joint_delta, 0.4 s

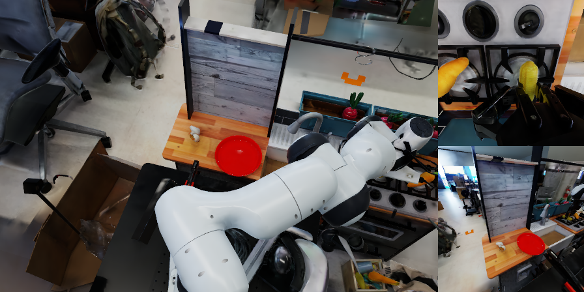R joints -45 83 9 -51 -5 142 -42, 612 -476 52, 17 0 -99, -2 100 0, 26. Camera -185 -96 1265, 50 15 -85, 29 -96 0

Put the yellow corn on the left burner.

R498491500486499505499525
